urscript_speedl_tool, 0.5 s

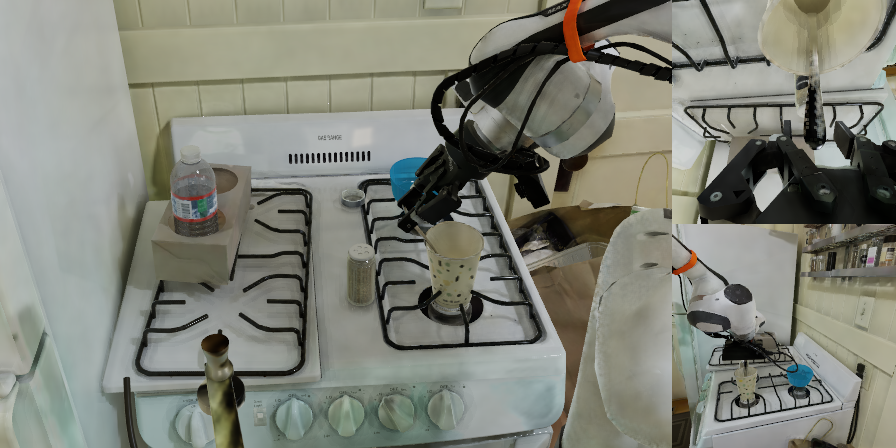R 98 581 856, -62 78 4, -6 0 -100, 48. Camera 759, 0 57 82, 100 0 0

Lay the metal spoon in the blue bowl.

speedl(in_tool([0.001, 0.000, 0.001, 0.00, 0.00, 0.00]), a=5)
rq_move(116)
